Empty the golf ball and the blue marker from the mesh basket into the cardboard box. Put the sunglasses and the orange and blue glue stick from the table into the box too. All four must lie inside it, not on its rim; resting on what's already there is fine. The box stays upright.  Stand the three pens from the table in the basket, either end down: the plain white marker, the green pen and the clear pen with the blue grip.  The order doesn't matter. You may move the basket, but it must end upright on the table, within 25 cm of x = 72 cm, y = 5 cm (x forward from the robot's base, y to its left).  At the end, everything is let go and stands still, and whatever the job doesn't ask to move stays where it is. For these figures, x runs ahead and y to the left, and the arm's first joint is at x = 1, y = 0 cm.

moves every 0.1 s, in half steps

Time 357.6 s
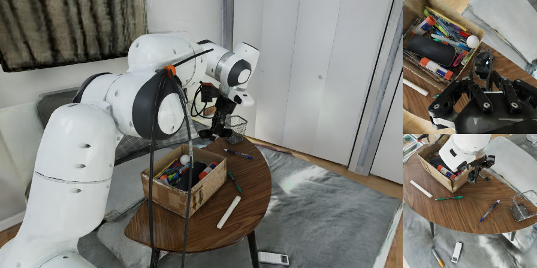C527 R504612456461592500496498600047e466539355

R394430392495416494490
R394442384495416496490
R397460384494420501490
R402470385493426502490
R419492398494444501490
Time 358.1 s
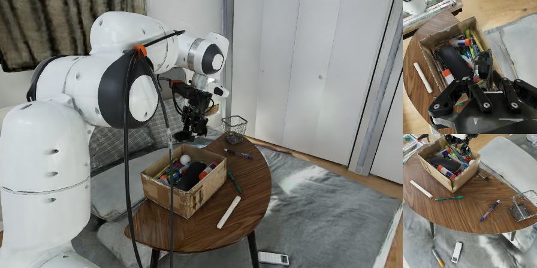C527 R482605440465592480448498585047e457530345

R434510412496458499490
R461518435497474498490
R486522459498486496490
R505512481502494494490
R513502492502498494490
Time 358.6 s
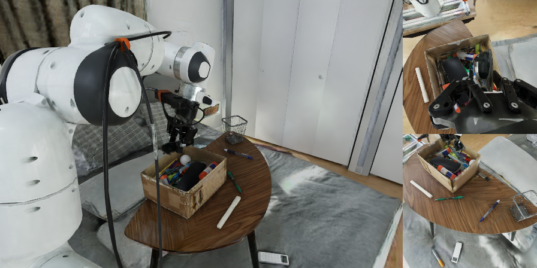C527 R473610430466590473436499577047e452526339

R516492499503498492490
R516484502503500492490
R518482503503500492490
R518482503503500492490
R515484504502500494490
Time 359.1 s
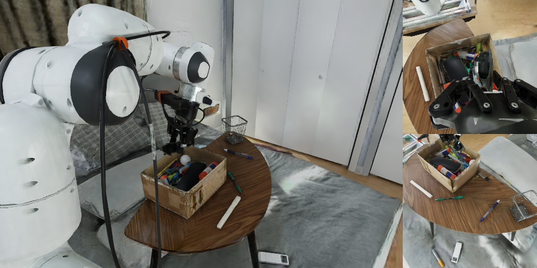C527 R474609429468591473435499576047e452525338

R510488503
R508494503
R505498504
R504500505
R502502504
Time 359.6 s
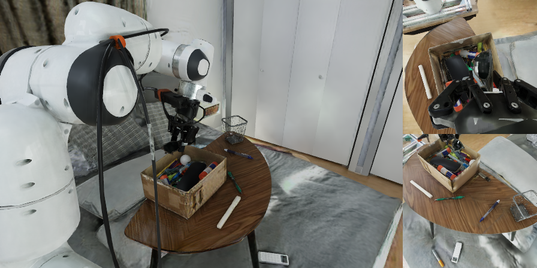C527 R475608429469591474435500576047e451525338

R501502506
R501502506
R501500506
R499502504
R499502504
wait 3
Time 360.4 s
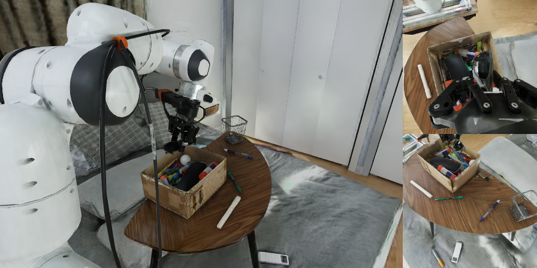C527 R475608430469591474435500576047e452525338

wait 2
R500498497
R498498496
R498498496
R497504498498492499490
R496508499498484499490
R493522502500466500490
R492534507499450502490
R495554506499456502490
